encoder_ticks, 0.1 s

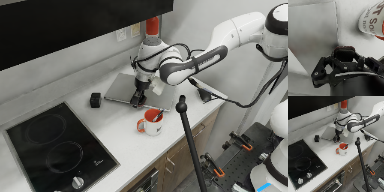R joints -53 65 72 -113 -76 125 25, 618 145 48, 16 10 -98, -49 87 1, 75. Camera 46 581 741, 57 -47 -67, -64 -77 0
1450,2789,2862,766,1178,3474,2332,75

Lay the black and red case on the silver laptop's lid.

1376,2768,2871,718,1169,3494,2337,35
